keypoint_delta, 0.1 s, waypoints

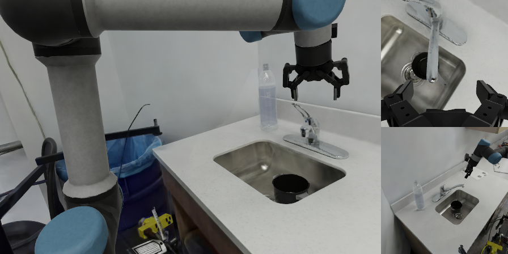R 301 183 638, 18 94 29, 86 0 -52, 85. Camera 421, -5 32 95, 99 15 0

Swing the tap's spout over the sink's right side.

done
